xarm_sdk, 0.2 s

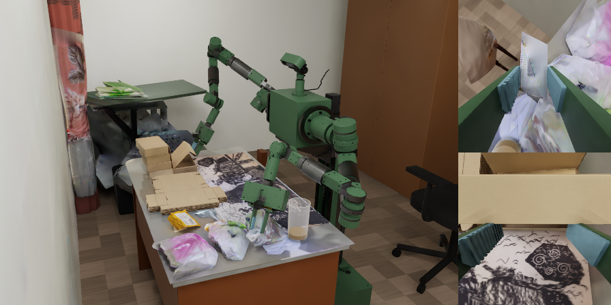R 377 -417 98, 49 -3 -87, -7 -100 0, 86. L 405 483 122, 36 28 -89, 62 -78 1, 35. Camera 944 1676 876, -32 -88 -34, -94 34 0
right.set_servo_cartesian([377.1, -417.4, 98.1, -179.9, -29.5, -4.0])
right.set_gripper_position(850)
left.set_servo_cartesian([405.5, 482.8, 121.9, 179.7, -26.8, 38.6])
left.set_gripper_position(341)

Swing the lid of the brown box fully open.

right.set_servo_cartesian([383.2, -417.5, 109.3, -180.4, -29.5, -3.8])
left.set_servo_cartesian([405.6, 482.8, 122.0, 179.6, -26.8, 38.6])
left.set_gripper_position(270)
